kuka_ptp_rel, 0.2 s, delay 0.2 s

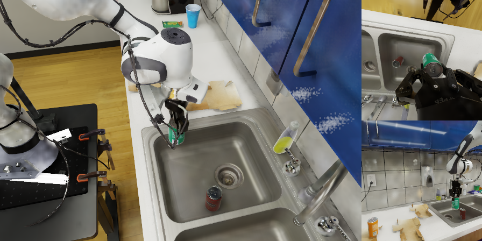R joints -6 7 -2 -134 3 141 -22, 508 -71 148, 0 2 -100, -15 99 2, 58. Camera 407 -573 789, 14 62 -77, 97 -22 0

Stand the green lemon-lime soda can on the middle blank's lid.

PTP_REL {A1 1.86, A2 -1.29, A3 1.57, A4 -1.41, A5 -0.71, A6 0.27, A7 4.43}
GRIP(17.9)
